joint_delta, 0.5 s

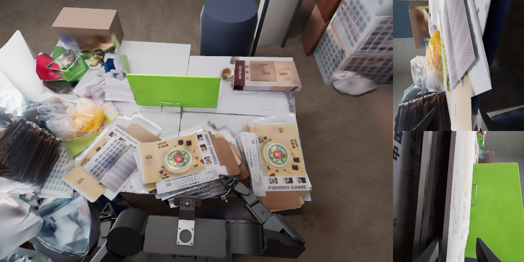R joints -3 43 41 -90 55 -13 -21, 366 -161 115, 59 78 -20, 14 14 98, 31. L joints -42 -34 -2 82 -49 36 -8, 185 463 52, 94 24 -24, -23 -6 -97, 32. Camera -101 -35 1410, 51 2 -86, 5 -100 1

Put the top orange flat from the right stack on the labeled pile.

R428548534381502780560520 L500500500500500500500501
